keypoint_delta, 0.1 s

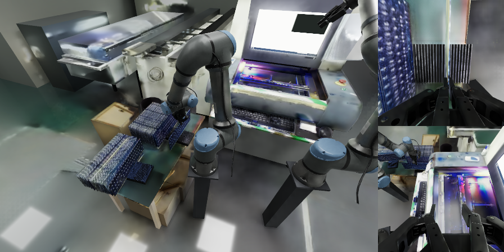R 695 207 1034, -57 79 22, 36 0 93, 50. L -62 848 978, 0 100 0, 93 0 -38, 4. Camera 1007, 0 67 75, 100 0 0

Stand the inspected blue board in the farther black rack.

R500500500501500504498499496 L501503499496500502504500499
